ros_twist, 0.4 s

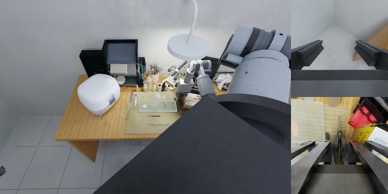R 421 -666 21, 8 -6 -99, -59 -81 0, 6. L 694 469 82, 73 -1 -68, 1 -100 2, 74. Base. Head -40 52. Camera 94 -39 873, 47 -40 -79, -65 -76 0

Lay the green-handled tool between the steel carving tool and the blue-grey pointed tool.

right_twist: {linear: {x: -0.006, y: 0.095, z: 0.043}, angular: {x: -0.02, y: -0.01, z: 0.59}}
right_gripper: {position: 0.000}
left_twist: {linear: {x: 0.000, y: 0.000, z: 0.000}, angular: {x: 0.00, y: 0.00, z: 0.00}}
left_gripper: {position: 0.074}
cmd_vel: {linear: {x: 0.000, y: 0.000}, angular: {z: 0.000}}
head: {pan: 0.00, tilt: 0.00}
